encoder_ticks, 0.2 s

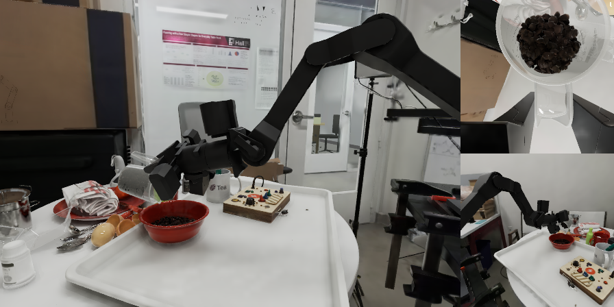R joints 8 143 84 48 3 158, 638 78 181, 97 7 -21, -15 91 -38, 22. Camera 274 489 301, 39 -90 -18, -92 -40 1
2137,3680,3002,2590,2087,3842,22

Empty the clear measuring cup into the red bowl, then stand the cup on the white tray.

2130,3706,2947,2749,2079,3888,0
